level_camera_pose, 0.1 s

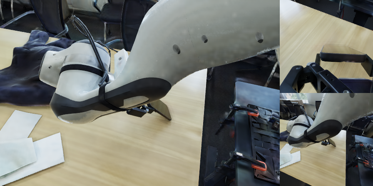R 31 480 378, 77 62 17, 21 1 -98, 76. Camera 578, 0 75 66, 100 0 0
R508620345577562517521501402076

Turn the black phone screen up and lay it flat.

R507631345561579504506500400036
